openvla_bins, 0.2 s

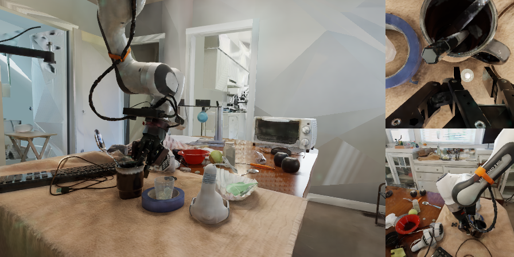R -155 132 640, -27 92 -27, -83 -8 55, 31. Camera 244, 3 -100 -9

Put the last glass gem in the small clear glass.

126 135 127 128 128 128 92
